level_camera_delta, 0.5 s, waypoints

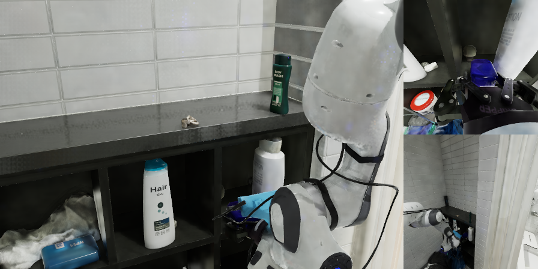R 103 519 769, -33 29 90, 94 2 34, 82. Camera 545, 0 36 93, 100 1 0

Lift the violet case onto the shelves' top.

R499506507499502498501
